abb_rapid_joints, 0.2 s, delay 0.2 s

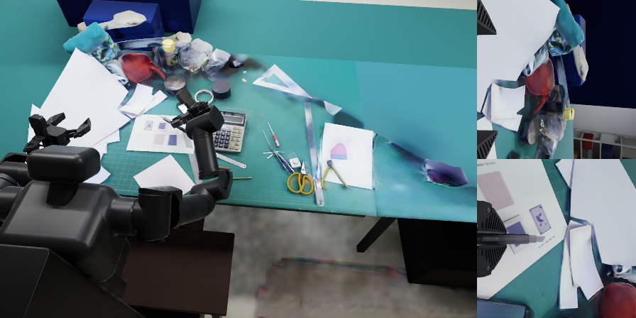R joints -37 -24 18 -85 5 47 72, 596 -116 55, 26 70 -66, 90 -43 -10, 14. L joints 7 7 13 -155 13 69 -10, 481 223 200, 95 -17 -28, -16 -99 3, 108. Camera -351 -492 1257, 54 5 -84, 9 -100 0
T_ROB_R: MoveAbsJ [-36.6,-23.7,17.9,-84.9,5.2,47.2,72.3], vmax, fine, tool0;
T_ROB_R: g_MoveTo 14.3;
T_ROB_L: MoveAbsJ [6.9,7.4,13.0,-155.5,13.2,69.0,-10.1], vmax, fine, tool0;
T_ROB_L: g_MoveTo 107.8;

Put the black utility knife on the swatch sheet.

T_ROB_R: MoveAbsJ [-49.7,-21.0,36.5,-71.4,2.9,38.7,70.1], vmax, fine, tool0;
T_ROB_R: g_MoveTo 0.0;
